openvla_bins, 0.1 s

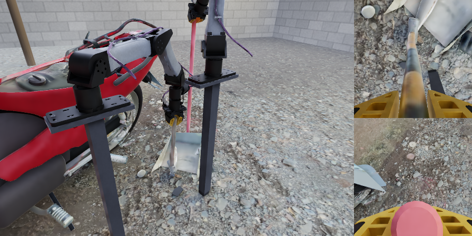R 90 -516 1126, -23 26 94, 95 -14 27, 23. L -15 26 1060, -4 88 47, 90 -18 41, 22. Camera 853, 0 -88 -47

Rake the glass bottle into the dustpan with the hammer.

128 128 128 128 128 128 0 127 127 127 128 124 128 0
